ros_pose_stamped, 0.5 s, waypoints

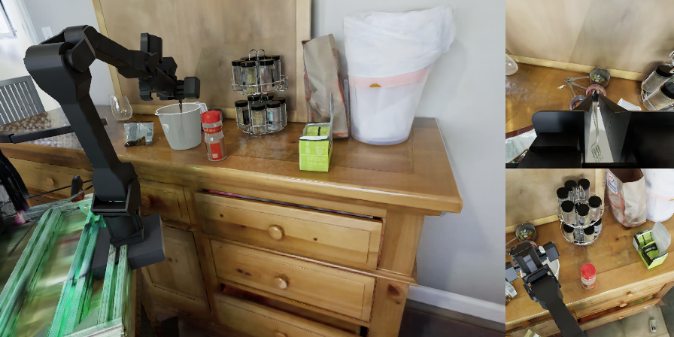R 201 385 142, 43 74 -52, 87 -50 0, 7. Camera 134 -593 347, 25 85 -46, 94 -32 -9
pose: {position: {x: 0.2008, y: 0.3851, z: 0.1420}, orientation: {x: -0.756, y: -0.435, z: -0.423, w: 0.246}}
gripper: {position: 0.0075}

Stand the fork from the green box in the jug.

pose: {position: {x: 0.2003, y: 0.3852, z: 0.1413}, orientation: {x: -0.756, y: -0.435, z: -0.423, w: 0.246}}
gripper: {position: 0.0310}
